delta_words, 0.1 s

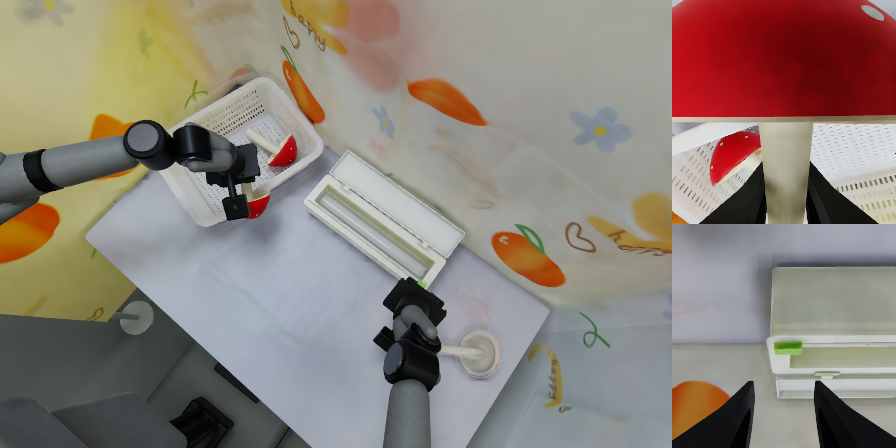R 176 775 93, 36 81 46, -78 0 62, 35. L -192 735 328, 8 99 12, -98 10 -16, 21. Camera 897, 0 96 29, 100 0 0

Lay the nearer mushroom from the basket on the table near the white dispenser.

R right 0 open 1 L right 25 down 1 near 30 cw 3 close 21
